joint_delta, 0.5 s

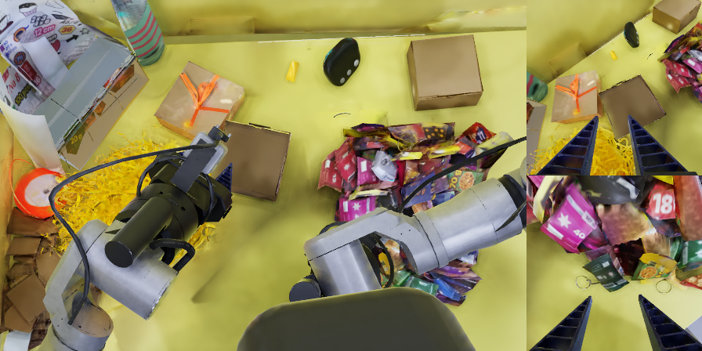R joints -62 -40 87 -127 -47 91 65, 195 -112 48, 13 -17 -98, -76 -65 1, 62. L joints -11 29 -23 -131 25 70 92, 381 59 155, 58 -47 -67, -69 -72 -10, 40. Camera 146 26 1122, 20 -3 -98, -15 -99 0

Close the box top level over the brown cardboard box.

R416350369453270436253501
